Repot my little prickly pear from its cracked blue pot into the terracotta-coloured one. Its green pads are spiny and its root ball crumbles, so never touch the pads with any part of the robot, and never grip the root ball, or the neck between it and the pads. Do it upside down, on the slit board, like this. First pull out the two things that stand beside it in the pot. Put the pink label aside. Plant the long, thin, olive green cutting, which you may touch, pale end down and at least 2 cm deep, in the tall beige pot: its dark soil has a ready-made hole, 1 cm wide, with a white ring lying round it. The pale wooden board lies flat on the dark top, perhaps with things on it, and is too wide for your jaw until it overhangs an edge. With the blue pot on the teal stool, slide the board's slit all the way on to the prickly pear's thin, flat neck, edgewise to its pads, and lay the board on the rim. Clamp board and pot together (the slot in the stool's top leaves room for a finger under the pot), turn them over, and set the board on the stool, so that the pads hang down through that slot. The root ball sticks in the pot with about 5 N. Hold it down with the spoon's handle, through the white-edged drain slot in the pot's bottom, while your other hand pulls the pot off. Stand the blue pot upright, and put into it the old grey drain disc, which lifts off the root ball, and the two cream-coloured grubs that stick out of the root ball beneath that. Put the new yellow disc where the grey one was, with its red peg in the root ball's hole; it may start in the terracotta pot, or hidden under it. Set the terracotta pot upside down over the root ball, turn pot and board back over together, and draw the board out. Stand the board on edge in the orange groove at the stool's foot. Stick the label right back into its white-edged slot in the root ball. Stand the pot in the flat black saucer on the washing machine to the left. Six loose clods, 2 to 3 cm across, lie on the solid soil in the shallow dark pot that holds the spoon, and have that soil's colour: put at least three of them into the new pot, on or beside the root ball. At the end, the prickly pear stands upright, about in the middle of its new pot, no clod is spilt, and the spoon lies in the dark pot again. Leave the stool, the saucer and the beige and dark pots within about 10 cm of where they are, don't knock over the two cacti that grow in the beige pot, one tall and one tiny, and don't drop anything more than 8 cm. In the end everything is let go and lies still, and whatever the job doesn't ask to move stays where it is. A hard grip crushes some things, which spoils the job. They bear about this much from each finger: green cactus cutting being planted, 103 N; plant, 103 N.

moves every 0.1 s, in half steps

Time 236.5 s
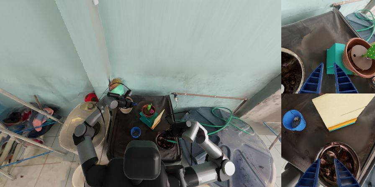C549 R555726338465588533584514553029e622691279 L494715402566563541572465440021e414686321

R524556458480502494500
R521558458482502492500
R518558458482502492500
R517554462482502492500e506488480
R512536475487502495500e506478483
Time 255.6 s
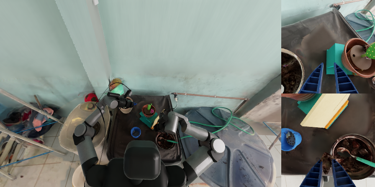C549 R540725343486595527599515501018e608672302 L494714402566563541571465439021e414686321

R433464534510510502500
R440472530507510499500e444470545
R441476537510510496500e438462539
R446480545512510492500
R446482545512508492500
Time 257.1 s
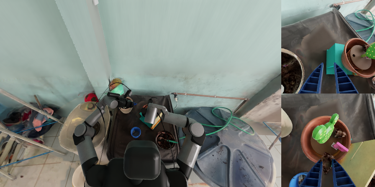C549 R525717376503585553600501494018e583661318 L494714402566563541571465439021e414686321

R503510509
R501508507
R500510508
R500514508
R500516508
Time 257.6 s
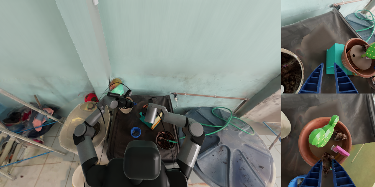C549 R525720378503585553600501494018e583662318 L494714402566563541571465439021e414686321

R500514508
R498510504
R499504501
hold
hold
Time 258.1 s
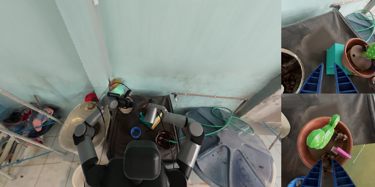C549 R525721379503585553600501494018e583663318 L494714402566563541571465439021e414686321

R499502501500498500514
R499502501500498500512
R500500500500500500507
hold
hold
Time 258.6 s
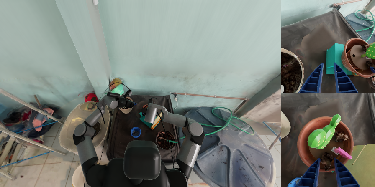C549 R525721379502585553600501495029e583663318 L494714402566563541571465439021e414686321

hold
R499464476
R500428450497502503500
R505418432495506510500
R515430423490512515500
R525456427487514512505
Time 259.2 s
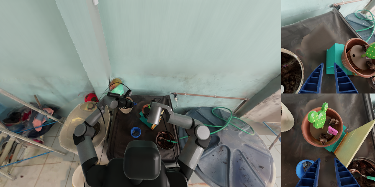C549 R527708363500589546599507488030e587657313 L494714402566563541571465439021e414686321

R531476437488516511505
R531490446488514508500
R537506451488516508500
R544522453487520507500
R542524460489518505500e536498468
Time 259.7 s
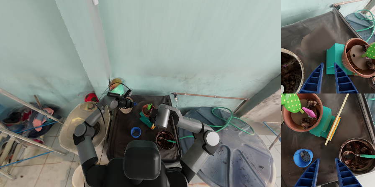C549 R536708350499593536595512471033e596656306 L494714402566563541571465439021e414686321

R540532467489518505500e535500467
R545542469489520503500
R546546470489520503500
R545548474489520503500
R546554476489520503500
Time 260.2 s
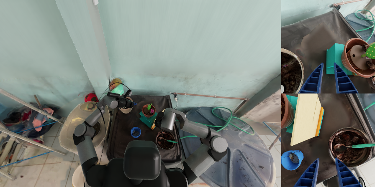C549 R547719343502596527588511454033e604658299 L494714402566563541571465439021e414686321

R544554477489520503500
R546556481487520501500
R544558486489520500500
R543556487490520501500
R543556487490520501500
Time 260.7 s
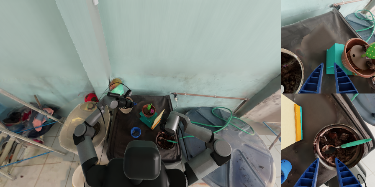C549 R558733339504598517578507438033e610662294 L494714402566563541571465439021e414686321

R544558491492522500500
R538554491492520500500
R526534492494512500500
R521528496494510500500
R520528501497510500500
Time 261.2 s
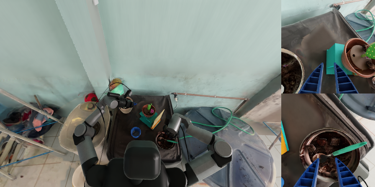C549 R566743338506599511570504428033e613665292 L494714402566563541571465439021e414686321

R520528501497510500500
R517522498497510500500
R513518499497508500500
R510514499497506500500
R510512499
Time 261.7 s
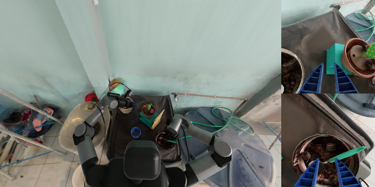C549 R569748338507599509565502424033e614667291 L494714402566563541571465439021e414686321

R508512500497504500500
R508512500497506500500
R508512500
R506506500
hold
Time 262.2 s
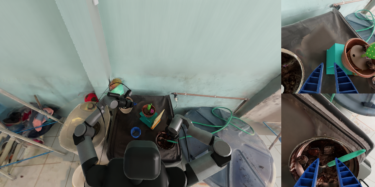C549 R571751338507599507563501422033e614668292 L494714402566563541571465439021e414686321

hold
hold
R503504503490496501500
R507508504482488501500
R508510506477486499500
R507510504477486499500
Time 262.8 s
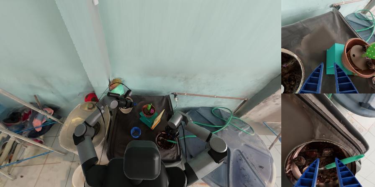C549 R572752339507600495569492429033e612669296 L494714402566563541571465439021e414686321

R506518503483490502500
R504526499487494501500
R503530494493498498500
R502532493
R503534494
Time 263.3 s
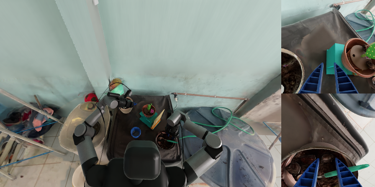C549 R573758339507599489572487432033e610673300 L494714402566563541571465439021e414686321

R502534493
R500520494499500501494
R499506496499500501494
R499500501500500500488
R499500501500500500488
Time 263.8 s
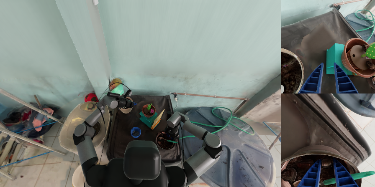C549 R574762338507599488572487432022e610674300 L494714402566563541571465439021e414686321

R497500500500500500488
R499500499500500500489
R499500499500500500494
R500500500500500500494
R500474500500500500494
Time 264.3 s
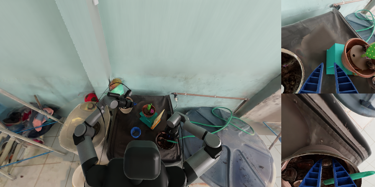C549 R574761337507599488572486432020e610674300 L494714402566563541571465439021e414686321

R500450500500500500504
R500436506
R501436504
R500462503
R500488503
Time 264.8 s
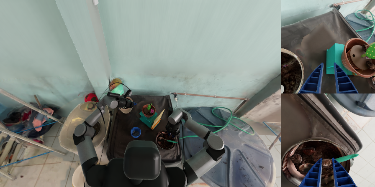C549 R573749338507599488572487432020e610670299 L494714402566563541571465439021e414686321

hold
hold
R473498501510498499500
R450498500518496499500
R446496499518492499500
R470498501510494499500
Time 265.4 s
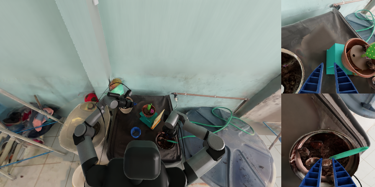C549 R566749337508600498573492432020e609669299 L494714402566563541571465439021e414686321

R474498502508496500500
R473498504510498499500
R470498501510496499500
R476500501508496500500
R482500501507496499500
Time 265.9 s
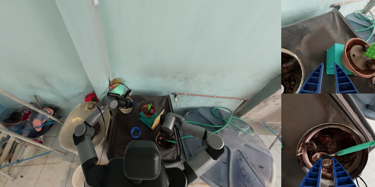C549 R560749338509599505574497433020e608668301 L494714402566563541571465439021e414686321

R483498502507498499500
R482498501506498500500
R482498501506496500500
R484498501
R490498501
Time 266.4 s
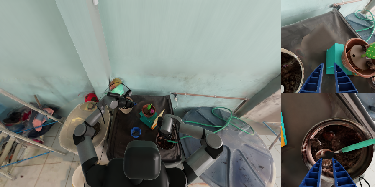C549 R557749337510599509575499434020e607667302 L494714402566563541571465439021e414686321

R496500504
hold
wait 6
R462476498514498500500
R424454495525496501500
R411436499524490502500
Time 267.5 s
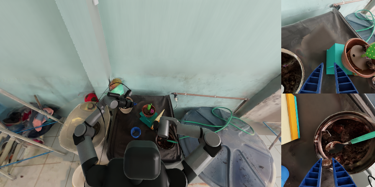C549 R547743338509598520576507435020e603665305 L494714402566563541571465439021e414686321

R418432509523490503500
R423426523520490506500
R428426532517488506500
R436426552518492505500
R440430559518494502500
